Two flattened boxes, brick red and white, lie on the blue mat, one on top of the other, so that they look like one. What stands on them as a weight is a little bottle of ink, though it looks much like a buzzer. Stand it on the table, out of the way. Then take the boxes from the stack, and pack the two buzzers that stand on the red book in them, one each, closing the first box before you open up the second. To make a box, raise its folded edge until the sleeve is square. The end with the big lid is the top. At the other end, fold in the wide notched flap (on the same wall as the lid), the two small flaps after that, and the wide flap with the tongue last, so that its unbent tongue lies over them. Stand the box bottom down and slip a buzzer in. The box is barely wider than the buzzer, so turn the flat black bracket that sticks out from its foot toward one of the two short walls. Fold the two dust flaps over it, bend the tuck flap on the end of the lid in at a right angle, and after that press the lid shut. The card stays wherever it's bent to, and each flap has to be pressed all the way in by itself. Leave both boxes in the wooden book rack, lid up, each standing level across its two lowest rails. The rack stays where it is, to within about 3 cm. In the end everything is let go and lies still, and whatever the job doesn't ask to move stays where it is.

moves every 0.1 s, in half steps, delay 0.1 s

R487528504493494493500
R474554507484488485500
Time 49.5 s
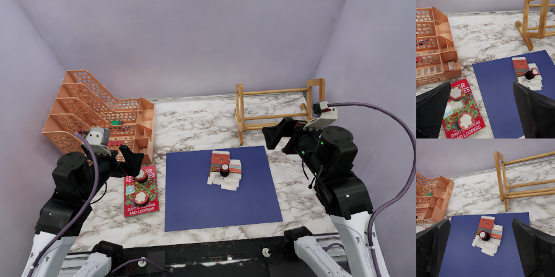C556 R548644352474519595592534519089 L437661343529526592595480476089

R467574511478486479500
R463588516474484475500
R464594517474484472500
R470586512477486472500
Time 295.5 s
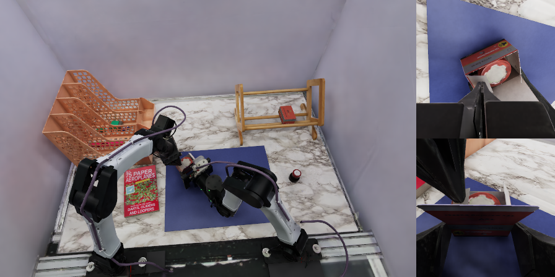C556 R475731367439505579579496561082 L466726368525592531588466532000

R495508488500494494490 L496524501
R495508488500494494490 L496526501499500499500
R495508488500494494490 L494522500
R496508490500494494490 L496518498
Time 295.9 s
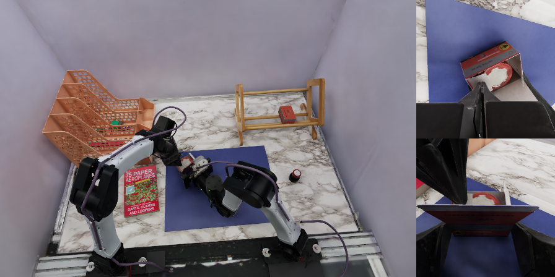C556 R475731367439505579579496561082 L467727368525592531588465532000

R495508488500494494490 L497516497
R495508488500494494490 L494516497
R495508488499494496490 L494516497
R495508488500494494490 L494518497
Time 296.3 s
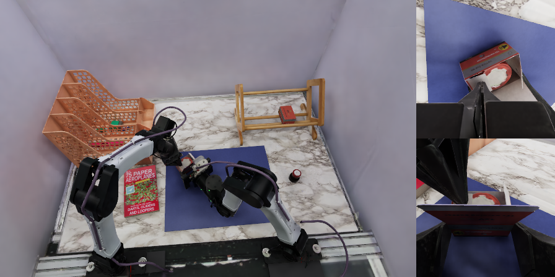C556 R475731367439505579579496561082 L467727368525592531588465532000

R495508488500494494490 L496516496
R495508488500494494490 L496516496
R495508488499494496490 L496516496
R495508488500494494490 L500482503493498498500
R495508488500494494490 L504446510488498492500
R495508488500494494490 L525430521485498492500
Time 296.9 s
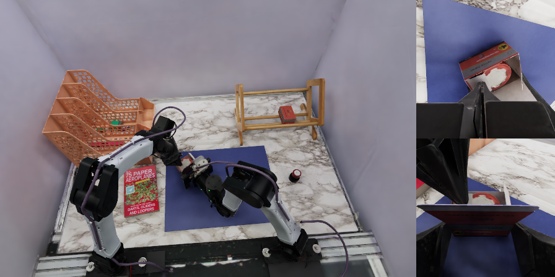C556 R475731367439505579579496561082 L467727368526592530588464532000

R495508488499494496490 L545416531486498494500
R495508488500494494490 L555438533489494500500
R495508488500494494490 L556468528486490505500
R495508488500494494490 L552502515484490506500
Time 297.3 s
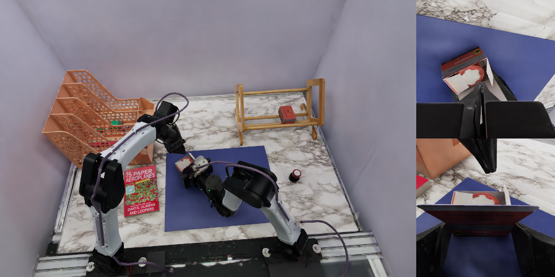C556 R475731367439505579579496561082 L473717377529591529586462534000

R496508490500494494490 L542520510484488506500
R495508488500494494490 L520516504490490507500
R495508488500494494490 L501510499496490504500
R496508490499494496490 L493504498501494501500
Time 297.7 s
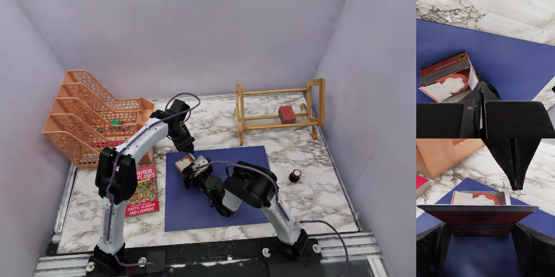C556 R475731367439505579579496561082 L479721379526594523586467538000

R495508488500494494490 L490504495503494500500
R495508488500494494490 L490502495
R495508488500494494490 L490492498504496499500
R495508488500494494490 L490484495504496499500
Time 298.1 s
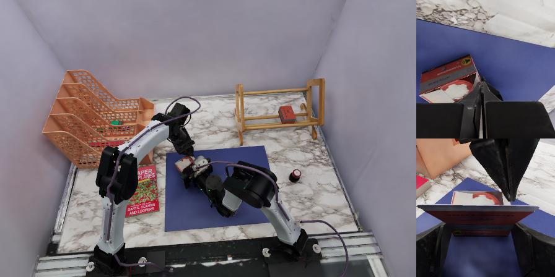C556 R475731367439505579579496561082 L479726378525594522586468540000

R495508488500494494490 L486486491
R495508488500494494490 L484486485
R495508488500494494490 L480488481
R495508488500494494490 L480486481
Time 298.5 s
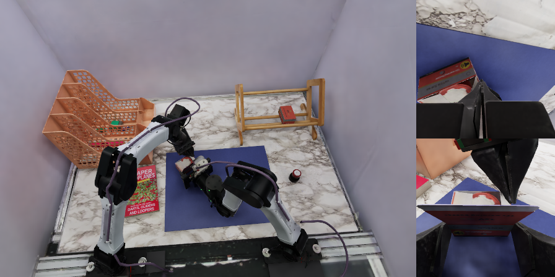C556 R475731367439505579579496561082 L479727379527593524585465539000

R496508490500494494490 L480486481
R495508488500494494490 L481486482494498505500
R495508488500494494490 L482484484496498504500
R495508488500494494490 L482482484496498504500
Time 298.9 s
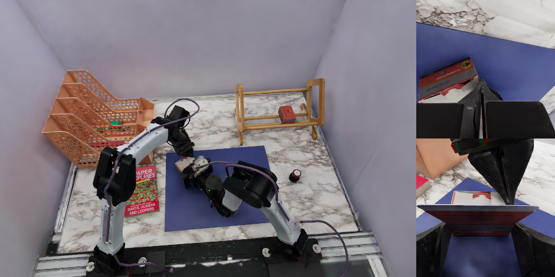C556 R475731367439505579579496561082 L479727378527593525585465539000

R495508488500494494490 L482482487
R495508488500494494490 L483482488
R496508490500494494490 L488482492
R495508488500494494490 L494482500
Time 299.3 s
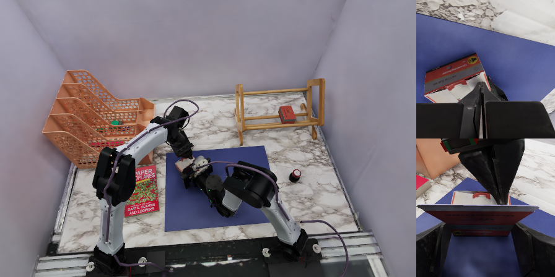C556 R475731367439505579579496561082 L477727376525594522586468540000

R495508488500494494490 L500486503
R495508488500494494490 L503494506
R496508490500494494490 L503502506
R495508488500494494490 L503504506
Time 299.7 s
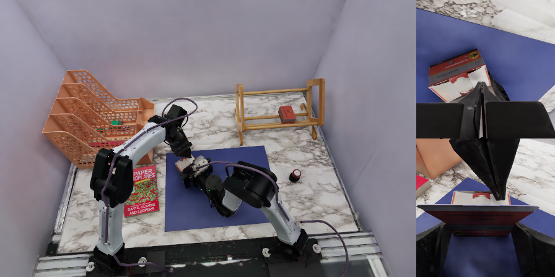C556 R475731367439505579579496561082 L476724376525594523585468541000

R495508488500494494490 L503504503
R495508488500494494490 L504504504
R495508488500494494490 L501504504
R495508488500494494490 L504504504
R496508490500494494490 L503504503
R496508490500494494490 L503504503
R495508488500494494490 L503504503
R495508488500494494490 L503504503
R495508488500494494490 L501506501
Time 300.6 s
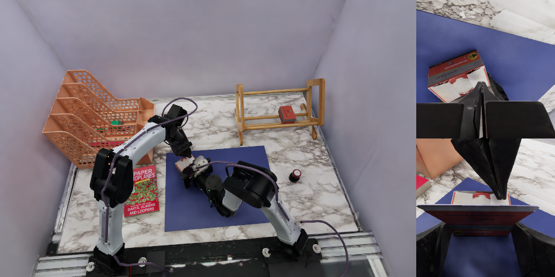C556 R475731367439505579579496561082 L476724376525594524585467540000

R495508488500494494490 L500504500
R495508488500494494490 L500506500
R495508488500494494490 L500506500
R495508488500494494490 L504512496503500503500
R495508488500494494490 L506518495504500504500
R495508488500494494490 L509522492505500506500
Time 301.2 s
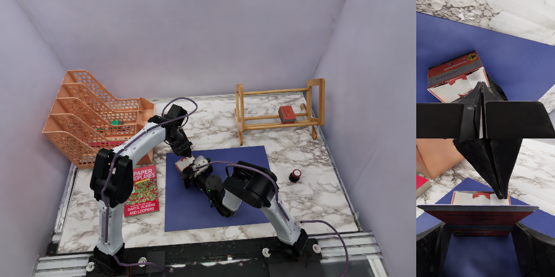C556 R475731367439505579579496561082 L476725376525594524585467540000

R495508488500494494490 L506516495507500505500
R495508488500494494490 L507508499508500503500
R496508490500494494490 L506514500508500503500
R495508488500494494490 L503516500507500505500
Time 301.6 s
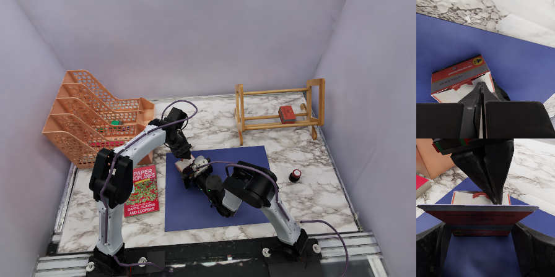C556 R475731367439505579579496561082 L475727376524594526586467540000

R495508488500494494490 L503516500505500506500
R496508490500494494490 L503516500504500504500
R495508488500494494490 L503516500503500506500
R495508488500494494490 L504516499503500506500
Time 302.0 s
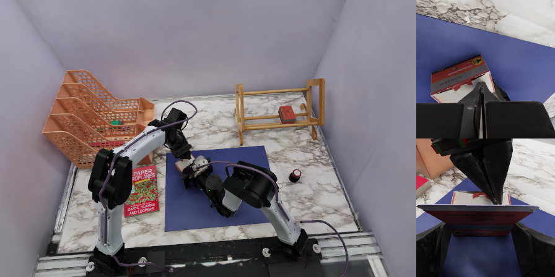C556 R475731367439505579579496561082 L476727376524593527586467540000

R495508488500494494490 L503516500503500506500
R496508490500494494490 L503516500503500506500
R496508490500494494490 L503516500503500506500
R495508488500494494490 L503516500503500506500
R495508488500494494490 L496488493506506503514
R495508488500494494490 L488460487508512503505
R496508490500494494490 L480432481510516502500
R496508490500494494490 L478432477506516503500
R495508488500494494490 L482414481513526499506
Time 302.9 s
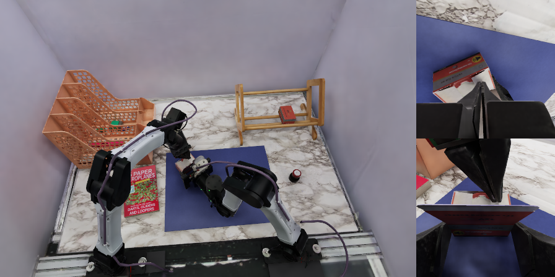C556 R475731367439505579579496561082 L475725375525593528588466534001

R495508488500494494490 L483408488516536496507
R500494492493494501490 L486408494520546495508
R506480495487496507490 L492406497524552494505
R509470495483496511490 L500404497526556493507
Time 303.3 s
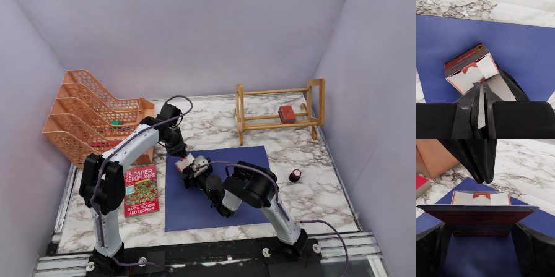C556 R475731367439506579579496561082 L472718374528592529592466519006

R513462493481496515490 L503404494529558493505
R510450496482498522490 L504404496527558491507
R506438497486500526490 L503406494527558491500
R501428501487500531490 L503406494527558491507
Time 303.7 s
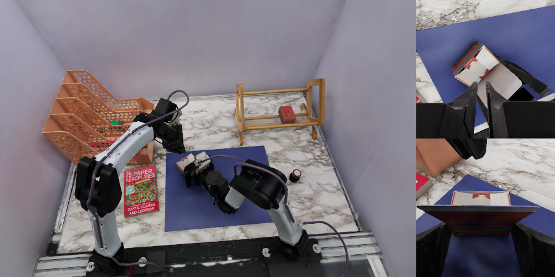C556 R476730367438513577578503562082 L471711374536588530593465492014

R500416503490500534490 L502408493527558491505
R497404506493502537490 L502410490527558491507
R495392507496502539490 L503412489526558490505
R490386504501502540490 L505416490524560491507
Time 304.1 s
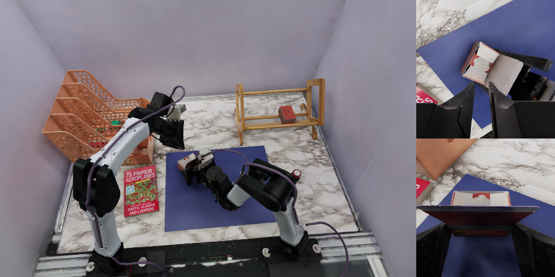C556 R478728367439519577579513560082 L470704375544585528588466466021

R483382502507502540490 L506422489523560490505
R481384504513500537490 L522426488513552482510
R480386505517500536490 L536440483501542475507
R479388506520498536490 L555462479487524471511
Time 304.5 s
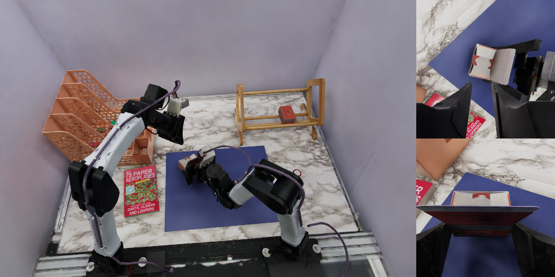C556 R478727366440523577580520557082 L470694376553580526575469442031

R479388506521498535490 L563484477477512469506
R479388506523498533490 L562494476474502472505
R480388508523498533490 L559490481474496472500
R480392508523498533490 L552484482481498477500
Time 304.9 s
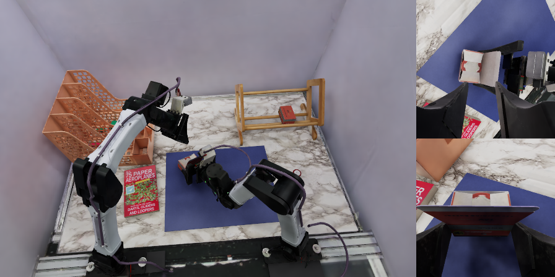C556 R478726366440522577580521556082 L475693375562577519569459441039

R483404508522500529490 L549486482491498478500
R484426506519500523490 L545492483498500483500
R490446507515500519490 L542498480502498485500
R493460507511500515490 L538486476505498485500
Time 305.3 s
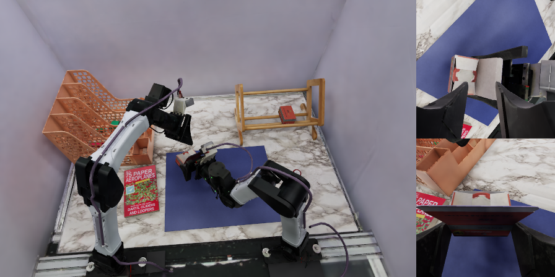C556 R477718367439513578578525557082 L479696374564575516569453445039

R494468505510500510490 L536468480512498483500
R496478504507500507490 L533458486516498485500
R497486503504500504490 L529458490515498486500
R497492503 L524464494510498488500
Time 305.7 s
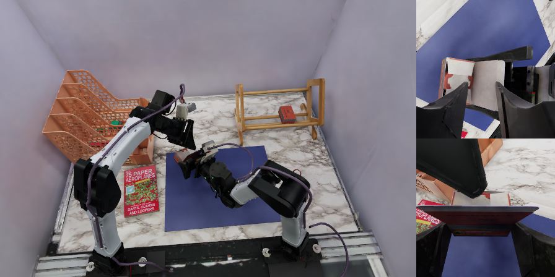C556 R476714367438507578577526558082 L481698371566573518568452445039

L520468495507498490500
L516470494505500493500
L514470492505500493500
L515470489503500492500
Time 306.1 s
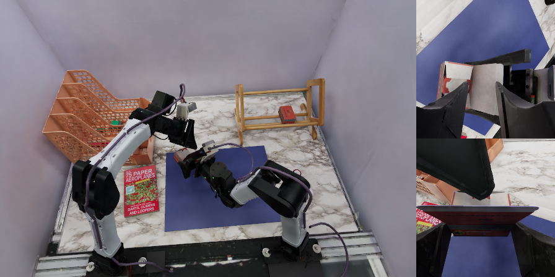C556 R476713368438506578577527558082 L482698371567571520568452445039

L513472491505500493500
L510478493503500494500
L506488495
hold
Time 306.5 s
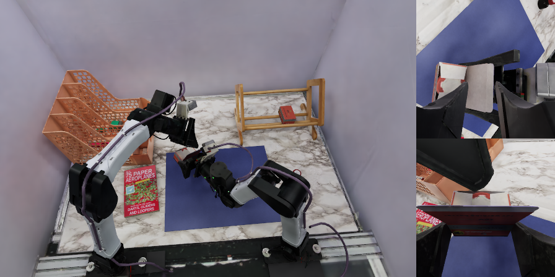C556 R476713368438506578577527558082 L484693371569569523567452443039

R500504500 L501508499
R500506500 L500508500
R501506499 L500506500
R501506499 L501506499
R501504499 L500506500
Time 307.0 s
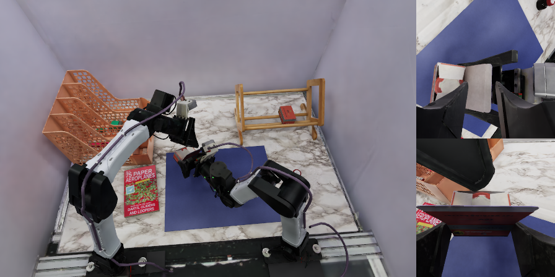C556 R476713368438506578577527558082 L484693370569569523567452444039

L500506500
L500506500
L499508501
L499508501
